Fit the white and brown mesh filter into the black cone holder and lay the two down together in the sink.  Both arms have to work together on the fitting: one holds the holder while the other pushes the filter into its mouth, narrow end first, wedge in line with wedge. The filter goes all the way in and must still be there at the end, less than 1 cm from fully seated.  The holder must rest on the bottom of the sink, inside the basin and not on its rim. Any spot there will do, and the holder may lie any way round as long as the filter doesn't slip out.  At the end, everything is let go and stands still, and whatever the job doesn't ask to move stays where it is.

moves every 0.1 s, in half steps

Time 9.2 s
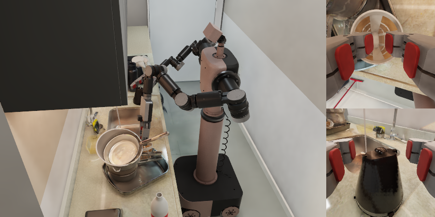C534 R453771706442523422420500560106e564728813 L469773560490594467480531593028e523701563

R502518506 L500512494
R504524504e512526490 L500518494500498498500
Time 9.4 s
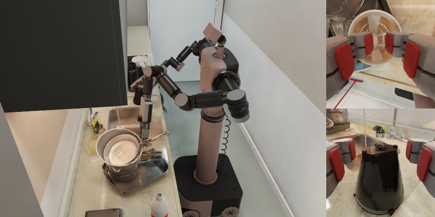C534 R453772706442522422420500560106e565729813 L469773561490594467481531593029e523702562

R504526506e514530488 L500520492e502508508
R502524506 L500518492500500498500
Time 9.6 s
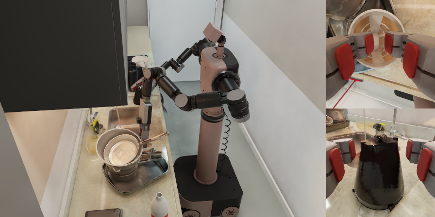C534 R454776707442522422420500560106e566732811 L469776559491594467480531593027e523703562

R502526504 L502520494
R502526504 L502518494
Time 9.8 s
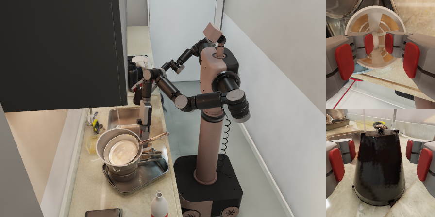C534 R454779707442522422420500560106e566734810 L469778559492594467481531593029e523705562

R502526504 L502520492
R500522502 L500516494
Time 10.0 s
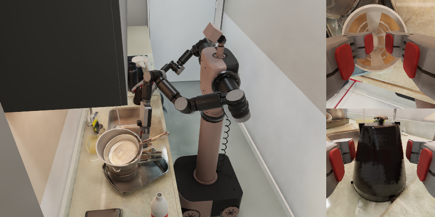C534 R454781708442522422420500560106e567735810 L469780558492594467481531593028e523707561

R500510502500500502460 L500508496500500498540
R500500500500500502460e506510496 L500502498500500500540
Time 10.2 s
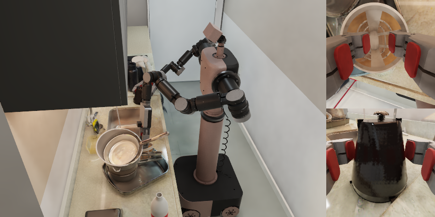C534 R455782707442522421419500559089e567736809 L469781557492594467481531593051e523707561

R500500500500500500460 L500500500500500500535
R500500500500500500460 L500500502500500500523
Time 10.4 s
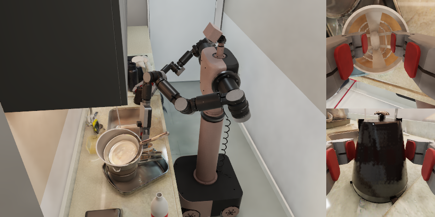C534 R455782707442521421419500559089e567737809 L469780557492594467481531593059e523707561

R500500500500500500460 L500498500500500500518
L500500500500500500518
L500500500500500500518
R498492498 L504488500500500502518
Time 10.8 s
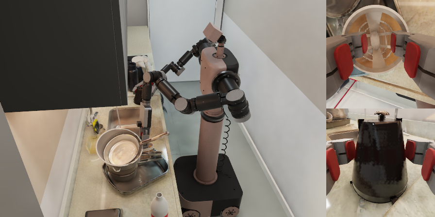C534 R455782707442521421419500559089e567737809 L469780558492594467481531593059e523707561

R496482496 L506476500500500508518
R494470492 L506464500500500512518
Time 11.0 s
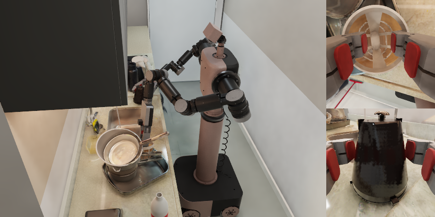C534 R454779706442521421419500559089e567736810 L470777558488594467480530593059e523709559

R492462490502500498490 L508454500500500514518
R492458488 L510448500502500516518
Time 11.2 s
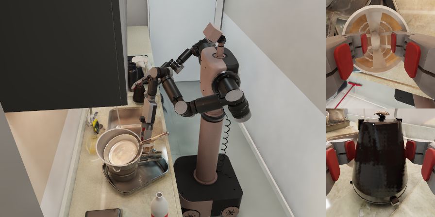C534 R453776706442522422420500559089e566734811 L471773558484593467479530593059e523710558

R494458488 L510448500502500516518
R496478494 L504472502500500508518
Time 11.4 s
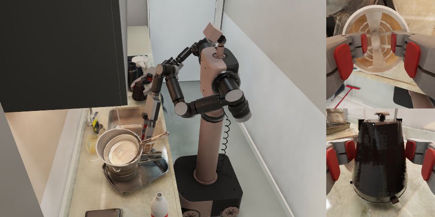C534 R453771704442522422419500559089e565731811 L473766557479592467476528593059e524712558

R500496498 L500496502500502500518
L500500500500500500517
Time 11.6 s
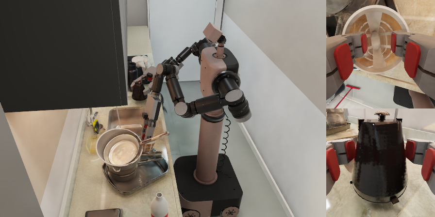C534 R453770704442522421419500559089e565731812 L473766557479592467476528593059e524712558

L500500500500500500517
L500500500500500500518
R498498490496502492490 L500494512500502502518
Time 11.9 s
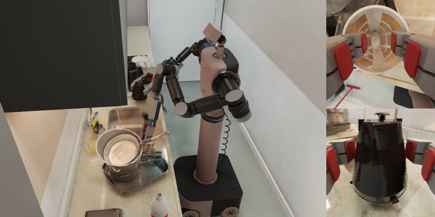C534 R452771704442523422420501560089e564731812 L473766558479592467477528593060e524712558

R498498480490504484490 L500490524502506502517
R500496476488504482490 L498490526502506502517
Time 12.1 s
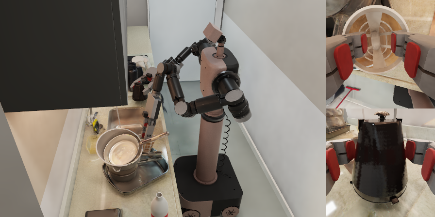C534 R452770702442524422421509561089e563731812 L472765560477592468478527594060e524711559

R500496484492502488490 L498494516502504502518
R500498484492502488490 L498494518502504502518
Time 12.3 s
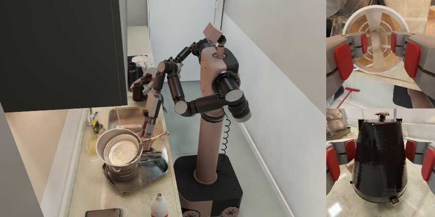C534 R452770700443524422422515561089e562731812 L472764562476592469480526594060e524711560

R500500480490502482490 L498490524502504502517
R500496476488502482490 L498490526502504502517
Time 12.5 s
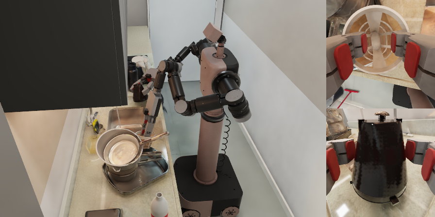C534 R452770698444525421424523561089e560730811 L472763565474592471481525595060e524710561

R498496484492502490490e494506496 L500494516502504502518
R498498486492502488490 L500494516502504502518
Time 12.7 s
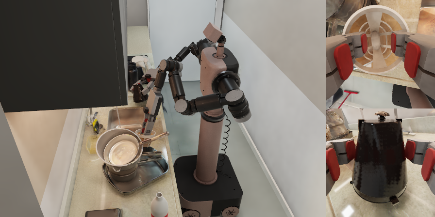C534 R452770696444525421426528561089e559731811 L472762567473592472482524595060e524710562

R500500480490504482490 L498492522502504502517
R500500478490504482490 L498490526502506502517
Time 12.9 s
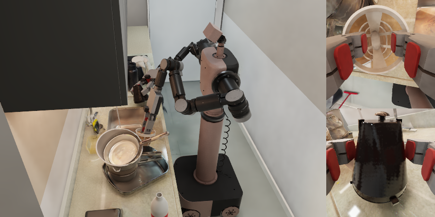C534 R452770694445526421429535561089e557731811 L472762569472592473484524596060e524710563

R500498476488504480490 L498490526504506502518
R498498476488504480490 L498490526504506502518
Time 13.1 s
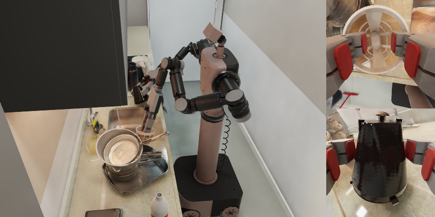C534 R452771692445527421433542561089e556731811 L472761571472592474485523596060e524709563

R498498478488504482490 L498492524502504502517
R498498478488504480490 L498492524504504500517
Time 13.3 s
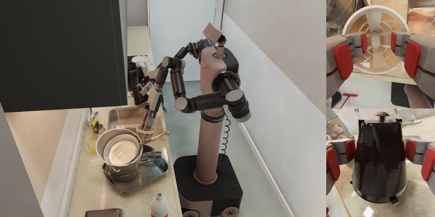C534 R452771689446528420438551560089e553731810 L471760574470592476487521597060e524708565

R500500478488504478490 L498490526506506502517e498486496
R500498480488504482490 L498492522504506502517
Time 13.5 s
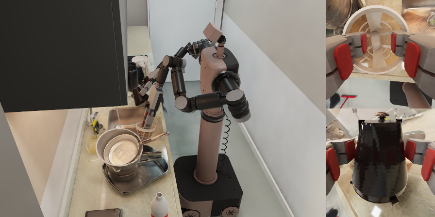C534 R452771687447529420444559558089e551731809 L471759578469593479489519598060e524707564

R498500478488506482490 L498492520502506502518
R498500478488506478490 L498490524504506502518
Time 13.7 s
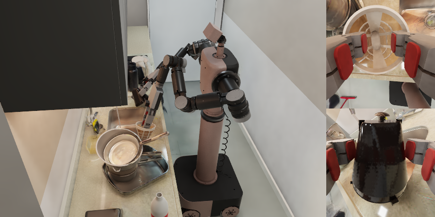C534 R452771685447529420450566557088e550733808 L471758579468593480491518598060e524707565

R500498480488504480490 L498492522506504502517
R500500480490504482490 L498492522506504502517
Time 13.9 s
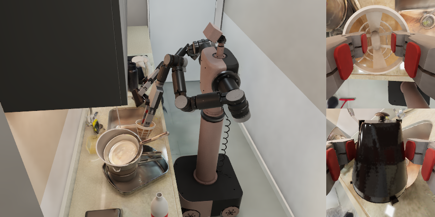C534 R452771683448530420457572555088e548733807 L471757582467593483492516598060e524706565

R498502478488504478490 L500492526506506500517
R498500480488504482490 L500494522504506500517
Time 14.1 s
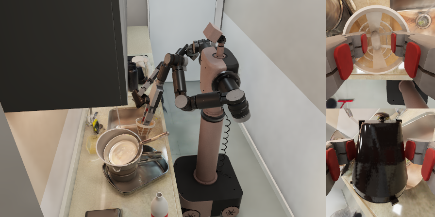C534 R452771681449530419462576552088e547733807 L471756584467593485494514599060e524706565

R498500482490504482490 L498494522506506502518
R500502478488504478490e480498492 L498492524508506502517
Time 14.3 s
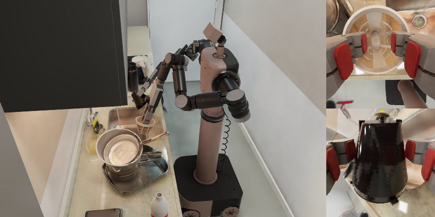C534 R452772678451531419471582549088e545734805 L470756587466593488497511599060e524706566

R498502482490504482490 L498494520506504500517
R498502482490504482490 L498494522506506500518
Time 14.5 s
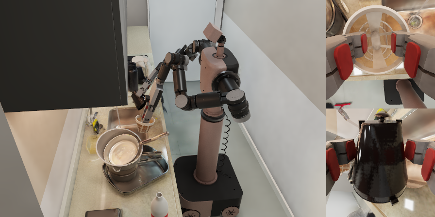C534 R452772676451532418478586546088e543734804 L470755589465593491499509600060e524705566

R500502478488506478490 L498492524508508502517
R500502482490504482490 L498494520506506502517
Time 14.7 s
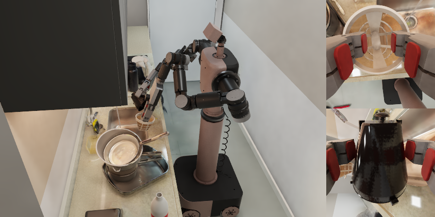C534 R452773674452533418486589544088e542735803 L470754592464593495501506600060e524705565

R498502482490504480490e480494494 L500496520508506500517
R498504480488506476490 L500494524510506500517
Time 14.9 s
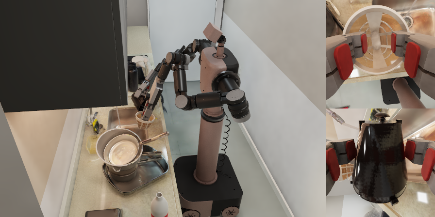C534 R452773672454533418495592540088e540735802 L470753595464593499504503600060e524706565

R498502482490504484490 L498494520508506502517
R498502482490504482490 L498496520508506502517
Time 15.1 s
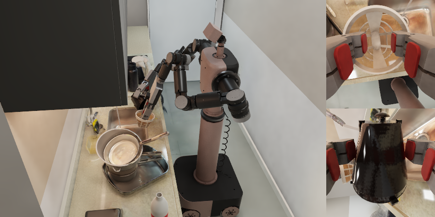C534 R451774670454533417502593536088e538736801 L470753597463593503506500600060e524706564

R500504480488504476490 L498496524510508500517e498500484
R498502482490504482490 L498496520510508500517e498498484
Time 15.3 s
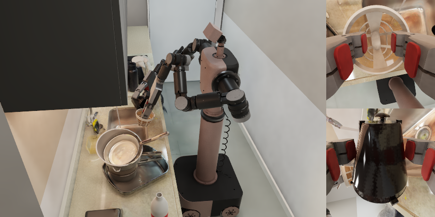C534 R451774669456534417509594533088e537735800 L470753599464593507509496600060e524706563

R498504482490504482490 L498496518510506502517
R500504480488506476490 L498496524512508502517
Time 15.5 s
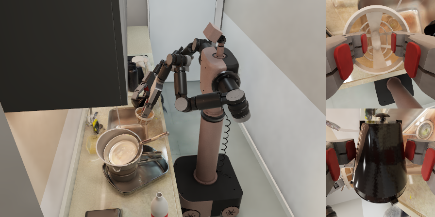C534 R451775666457534416519594528088e535736799 L469752602463592512512492599060e524707562

R498502484490504482490 L498498520510508500517
R498502482490504482490 L498498520512510500517
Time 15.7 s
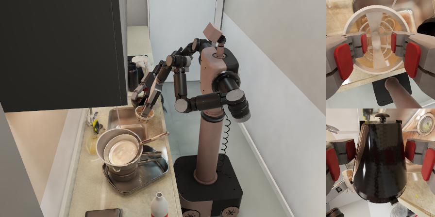C534 R451776665458534416527593524088e534737797 L469751604463591518516488598060e524709561

R498506480488506476490 L496498526514512502517
R500502482490504482490 L498498520512508502517
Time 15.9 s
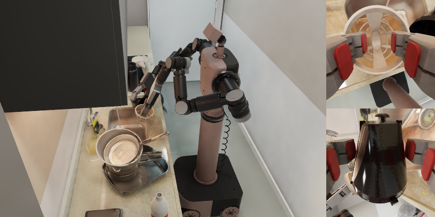C534 R451776662459534415535592520088e533737796 L468751607463590524520483596060e524711559

R498504482490504482490 L498500520514510502517
R498506478488504478490 L496500524516514502517
